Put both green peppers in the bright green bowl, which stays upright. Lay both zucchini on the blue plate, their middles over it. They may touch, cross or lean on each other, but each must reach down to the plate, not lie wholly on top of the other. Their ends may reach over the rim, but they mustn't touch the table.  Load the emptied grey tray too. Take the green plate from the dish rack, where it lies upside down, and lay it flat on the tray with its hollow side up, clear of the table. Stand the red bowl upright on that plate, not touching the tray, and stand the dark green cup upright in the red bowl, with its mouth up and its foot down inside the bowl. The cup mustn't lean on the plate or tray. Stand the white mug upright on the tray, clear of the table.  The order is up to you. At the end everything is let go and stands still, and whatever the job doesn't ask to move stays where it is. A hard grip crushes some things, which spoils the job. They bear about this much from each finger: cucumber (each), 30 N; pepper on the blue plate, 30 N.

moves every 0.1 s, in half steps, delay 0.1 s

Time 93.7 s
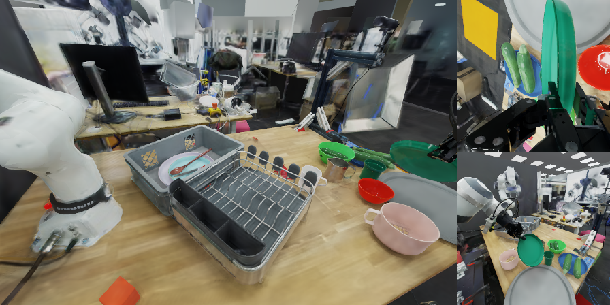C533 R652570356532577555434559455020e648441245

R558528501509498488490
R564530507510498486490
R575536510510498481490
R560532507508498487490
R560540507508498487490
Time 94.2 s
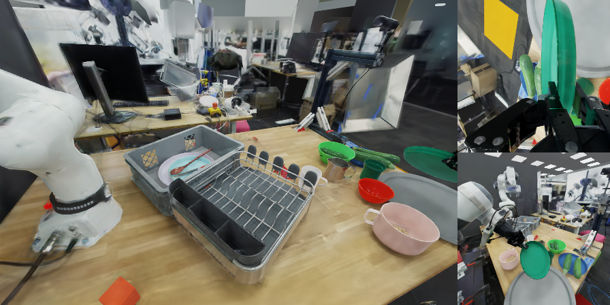C533 R665575357538570560442569457020e650442251

R560548507509498484490
R570556505510498481490
R554550502506498487490
R549562500506500487490
R547568502507500485490
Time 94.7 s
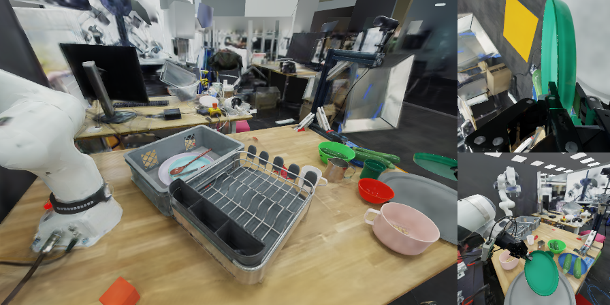C533 R677583358545562565450577461020e653444263

R550578504509498482490
R538570499505498485490
R527582497504498486490
R519586500505500485490
R515586499507498485490
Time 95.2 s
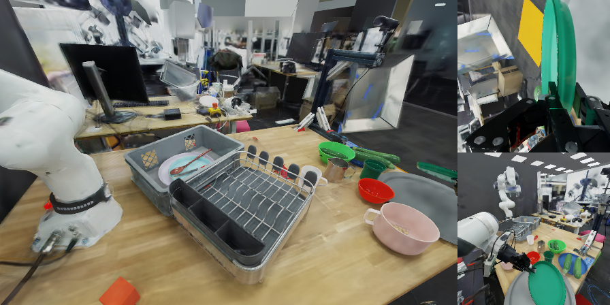C533 R686594359551552568460585465020e657450278

R506586500505498485490
R499578498503498490490
R496566499
R496552499
R497538499
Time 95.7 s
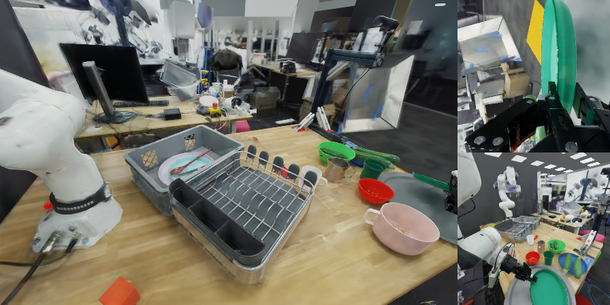C533 R687607359554547569466588467020e659459293

R497524497
R495520493
R495518491
R493518487
R492520488
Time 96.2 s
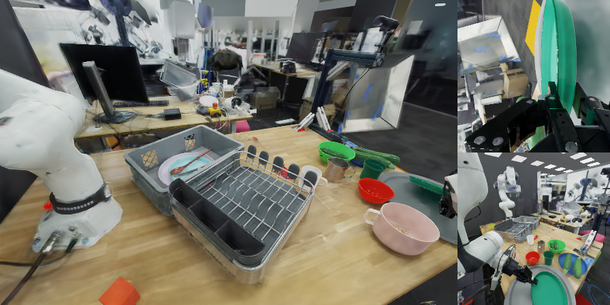C533 R687610359554547570466588467020e660463297

R491520486
R493518487
R493514487
R496510489
R496508489
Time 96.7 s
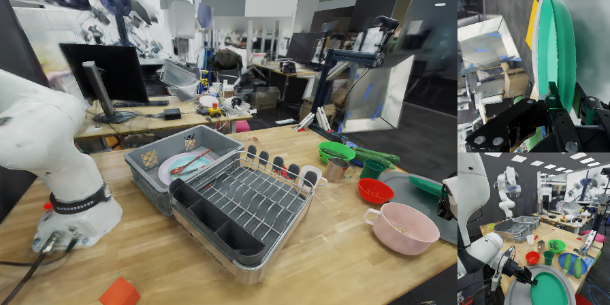C533 R686612359554547570466588467020e660464299

R496506489
R496506489
R497504491
R497502492
R500500494
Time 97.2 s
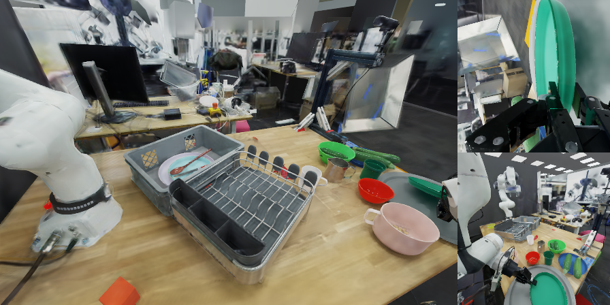C533 R686613358554547570466588467020e659465300

R501498496
R501496496
R501496496
R501494497
R502494499
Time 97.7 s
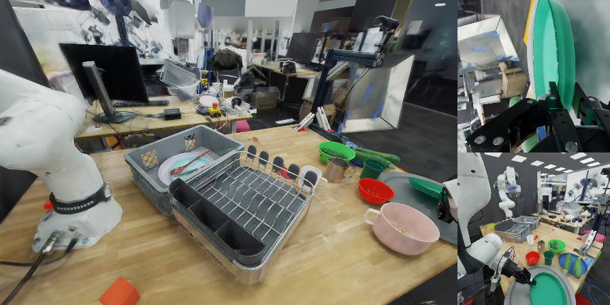C533 R685614358554547570466588466019e659465300

R501494502
R501494502
R501494502
R501494502
R501494502
R501494502
R501494502
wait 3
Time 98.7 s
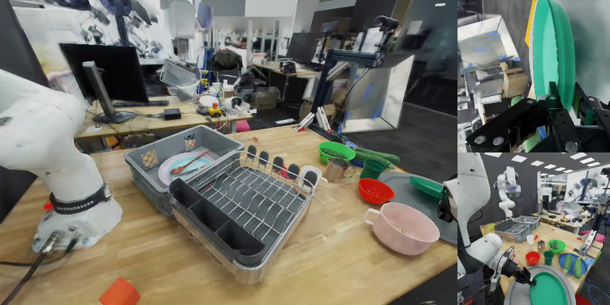C533 R686613358554547570466588467019e659464299

hold
hold
hold
R500502500498500501514
R500502500498500501506
R500502500498500501506
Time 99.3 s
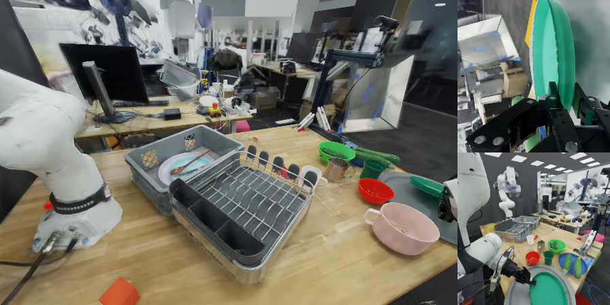C533 R686613358554547570466588467027e659464299

hold
hold
hold
hold
hold
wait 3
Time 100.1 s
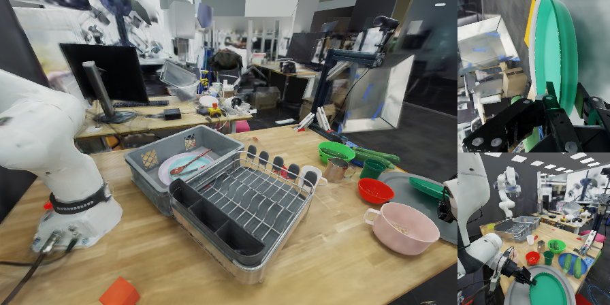C533 R685613358554547570466588467025e659464299

R499514498489500510500
R497526497479500520500
R497536497472500529500
R501538502468500530500
R504528505478500522500
